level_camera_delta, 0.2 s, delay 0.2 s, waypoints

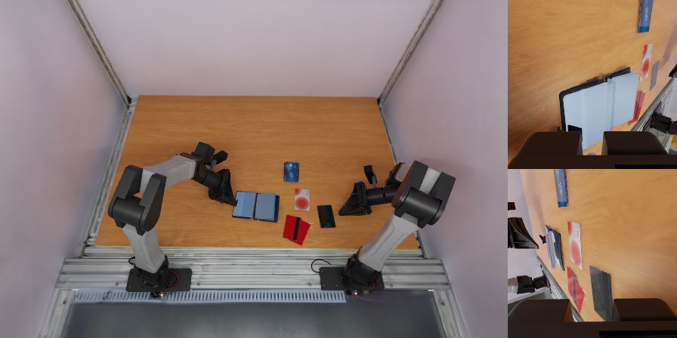R 313 902 350, -85 52 6, 51 86 -6, 8. L -64 901 383, 73 68 -11, 67 -73 -9, 0. Camera 947, 1 86 50, 100 -1 0

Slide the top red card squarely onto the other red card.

R495490504502501501502 L500500500500500501500
